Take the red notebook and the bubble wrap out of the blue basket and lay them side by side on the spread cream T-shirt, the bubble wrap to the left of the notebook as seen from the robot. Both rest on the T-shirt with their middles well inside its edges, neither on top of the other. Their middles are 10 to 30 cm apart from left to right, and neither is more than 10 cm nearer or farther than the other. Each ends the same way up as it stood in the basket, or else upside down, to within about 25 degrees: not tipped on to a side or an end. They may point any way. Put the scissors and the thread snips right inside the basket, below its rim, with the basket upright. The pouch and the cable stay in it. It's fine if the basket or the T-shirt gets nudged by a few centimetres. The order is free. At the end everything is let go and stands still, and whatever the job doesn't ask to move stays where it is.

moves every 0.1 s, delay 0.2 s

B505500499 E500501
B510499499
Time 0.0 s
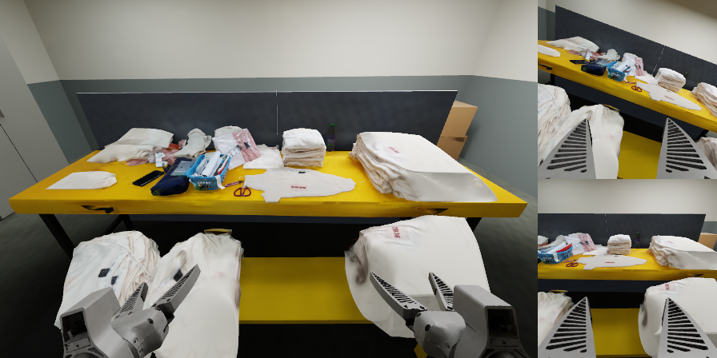C531 R574611331500534594600500500119e554564169 L444612329500534594594468512119e462565167 E500530

B515498499
B519498500
B521497500
B522497500
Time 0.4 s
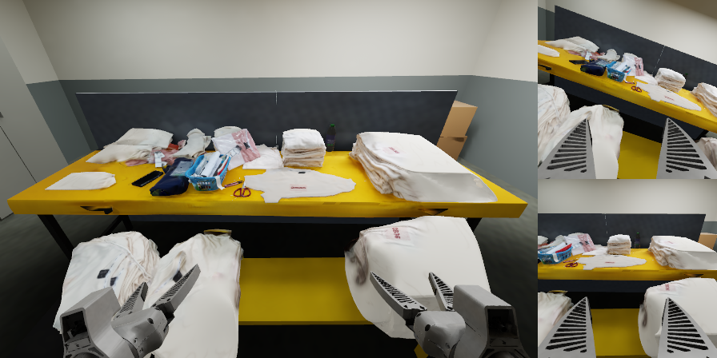C531 R574611332500534594600500500120e554564169 L444611330500534594594468512119e462565167 E500530

B522497500
B522496500
B522496500
B522496500
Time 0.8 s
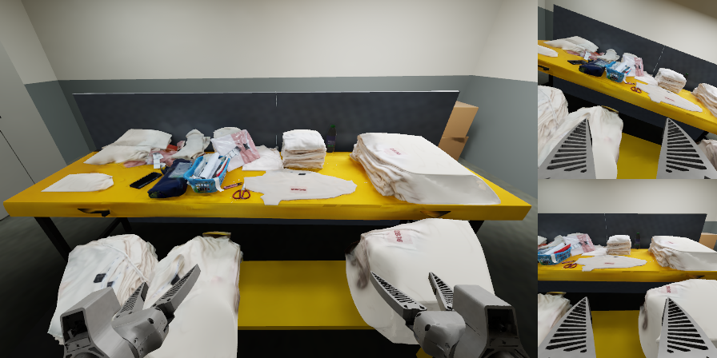C530 R572607332502534594600500498120e549560170 L442608332501534594594468510119e458561169 E500530

B522496500
B522496500
B522496500
B522496500
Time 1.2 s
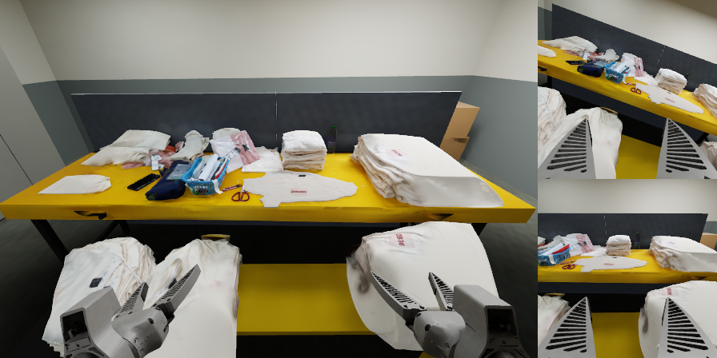C530 R573611332500534594600500500120e553565169 L443612330500534594594468512119e461565167 E500530

B522497500
B522497500
B522497500
B522496500
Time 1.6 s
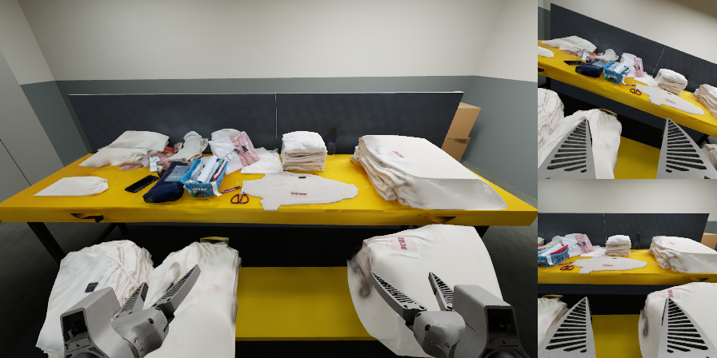C530 R576613333502534594600500498119e554567171 L446614333501534594594468510119e462567170 E500530

B522496500
B522496500
B522496500
B522496500
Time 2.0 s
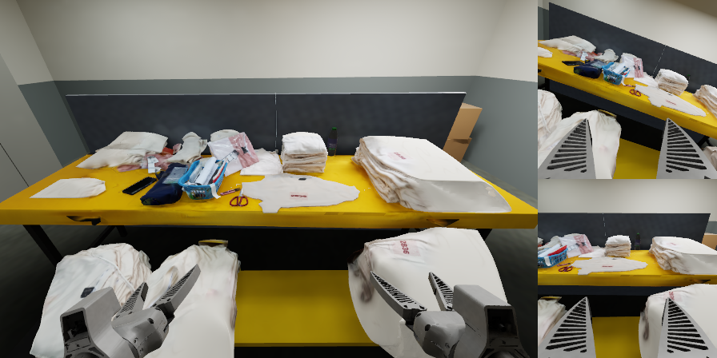C530 R573611328501534594600500499119e552564166 L443611328501534594594468511119e460564165 E500530

B522496500
B522496500
B522496500
B522496500
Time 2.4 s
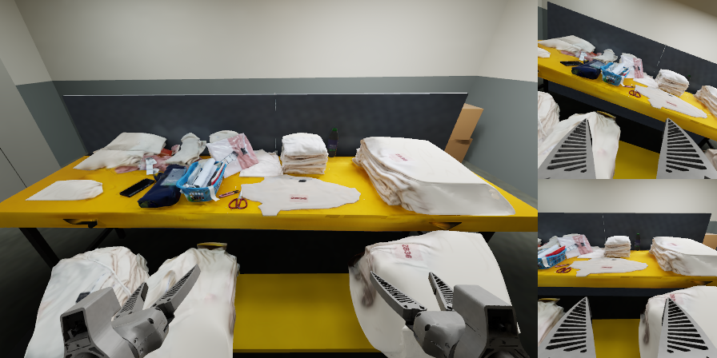C530 R572608335502534594600500498119e549562173 L442609336501534594594468510119e458562173 E500530

B522496500
B522496500
B522496500
B522497500
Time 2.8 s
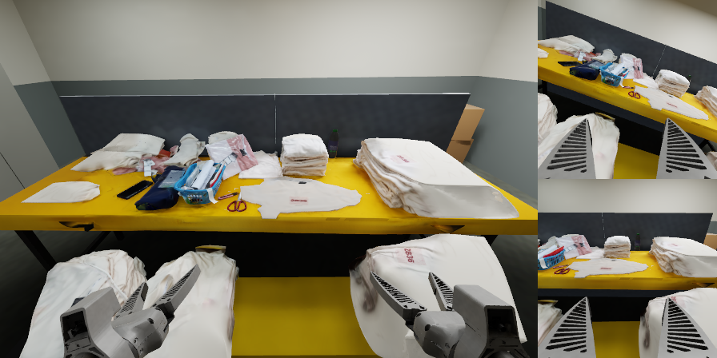C530 R571610330502534594600500498119e549563168 L441611331501534594594468510119e457564168 E500530

B522497500
B522497500
B522496500
B522496500
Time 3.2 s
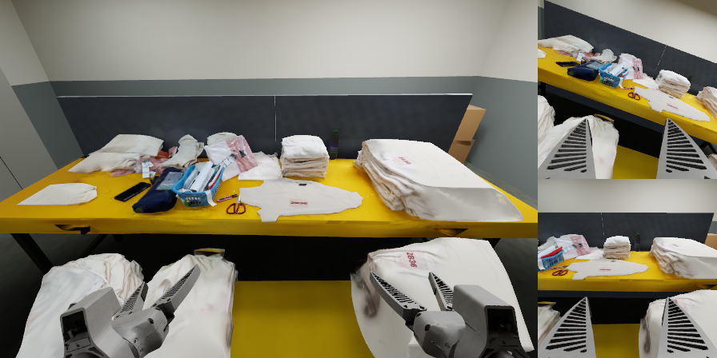C530 R575611331502534594600500498119e553564169 L445611331501534594594468510119e462565168 E500530

B522496500
B522496500
B522496500
B522496500
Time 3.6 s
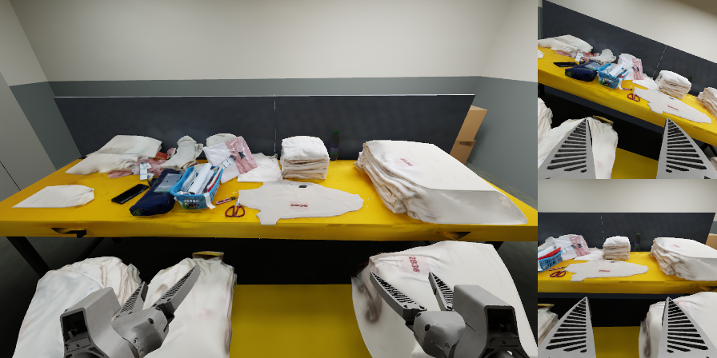C530 R573610332501534594600500499119e551564170 L443611332501534594594468511119e459564169 E500530

B522496500
B522496500
B522496500
B522496500
